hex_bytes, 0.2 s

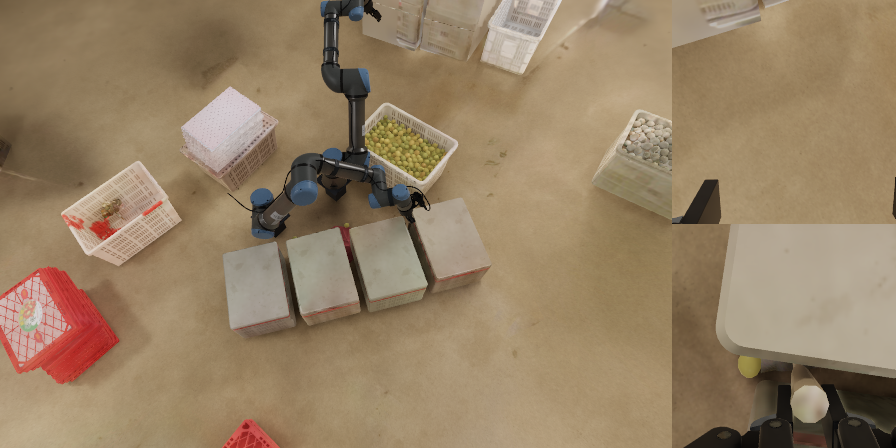R 254 1927 985, 23 97 3, 40 -6 -92, 17. L 109 1555 2099, 36 87 34, 66 1 -75, 87. Camera 2165, -6 89 45, 100 7 0

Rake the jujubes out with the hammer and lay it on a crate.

8147917FC800800800FF6800800800800800800006
